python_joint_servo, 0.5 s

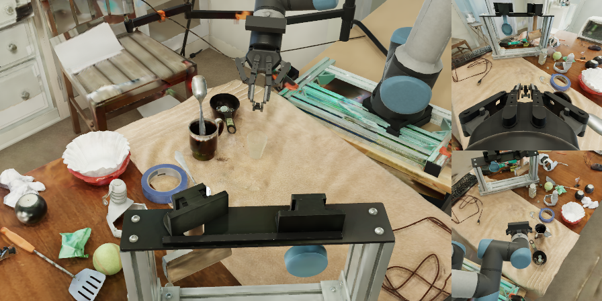R joints -232 -99 134 -114 -38 -105, 458 -55 190, 55 58 -60, 73 -69 0, 23. Camera 1086 731 910, -42 -62 -67, -83 56 0
arm.servo_j([-4.056, -1.724, 2.339, -1.986, -0.660, -1.829])
arm.gripper.move(0.023)

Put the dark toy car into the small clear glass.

arm.servo_j([-4.055, -1.646, 2.391, -2.112, -0.661, -1.830])
arm.gripper.move(0.000)
